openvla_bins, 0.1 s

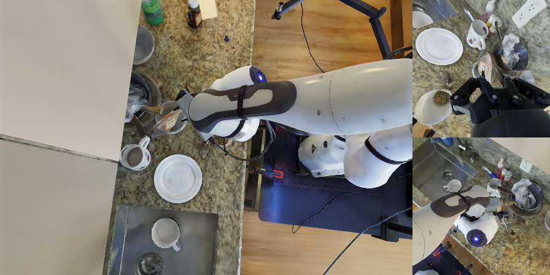R -87 -80 849, -62 17 77, -55 -80 -26, 42. Camera 1181, 0 -16 -99

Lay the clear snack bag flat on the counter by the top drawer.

128 128 128 128 128 128 122
